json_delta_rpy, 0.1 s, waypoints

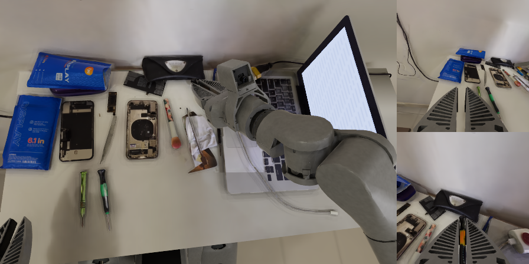R 677 -111 50, 68 30 -67, 40 -92 0, 13. L 387 240 95, 88 -8 -46, 1 -98 17, 17. Camera 369 -2 609, 32 -16 -93, -10 -99 13

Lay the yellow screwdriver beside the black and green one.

{"right": {"position": {"x": -25.0, "y": 21.3, "z": 0.7}, "rotation": {"roll": 0.1, "pitch": 0.2, "yaw": -0.3}, "grip": 0.00}, "left": {"position": {"x": -0.1, "y": 0.5, "z": 0.3}, "rotation": {"roll": 0.2, "pitch": 0.0, "yaw": 0.0}, "grip": 0.15}}
